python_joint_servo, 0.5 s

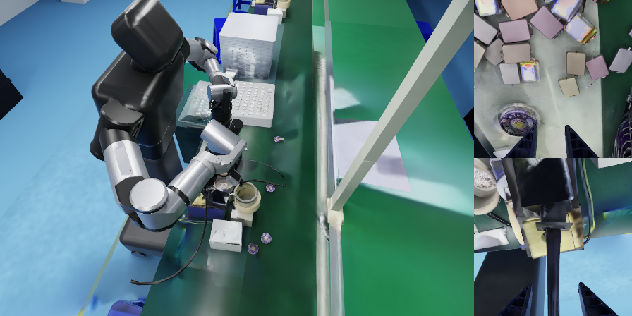R joints -73 -70 59 -122 -105 93 -12, 218 -182 232, -25 3 -97, -12 -99 0, 40. L joints -16 59 -41 -132 55 79 -49, 187 156 58, -4 -20 -98, 98 -19 0, 25. Camera 429 -646 1048, -11 59 -80, 98 19 0
right.servo_j([-1.275, -1.219, 1.022, -2.137, -1.834, 1.618, -0.217])
right.gripper.move(0.040)
left.servo_j([-0.282, 1.026, -0.713, -2.306, 0.953, 1.378, -0.863])
left.gripper.move(0.025)

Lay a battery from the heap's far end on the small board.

right.servo_j([-1.322, -1.240, 1.077, -2.132, -1.853, 1.585, -0.216])
left.servo_j([-0.161, 0.928, -0.652, -2.236, 0.800, 1.338, -1.053])
